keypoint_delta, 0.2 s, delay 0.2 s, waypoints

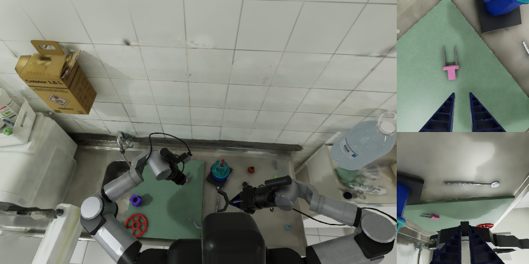R 143 1037 194, -59 81 3, -9 -3 -100, 12. L -98 1053 313, 30 95 9, 71 -16 -69, 22. Camera 1170, -1 88 48, 100 1 0

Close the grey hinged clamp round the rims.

R558514523509505500508506525 L500500500504499497497501503
